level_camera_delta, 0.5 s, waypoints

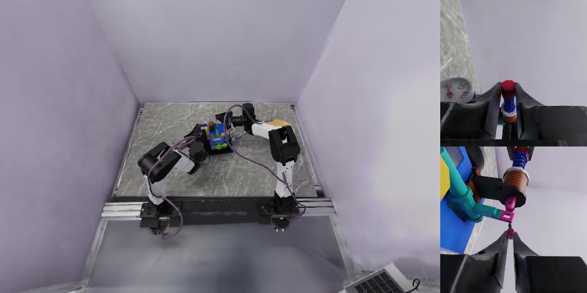R -3 750 664, -99 15 5, -15 -99 -2, 9. L -117 753 592, -36 -5 93, 1 -100 -5, 21. Camera 937, 1 85 53, 100 -2 0

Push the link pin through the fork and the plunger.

R500500500500500500491 L519499502500506501479
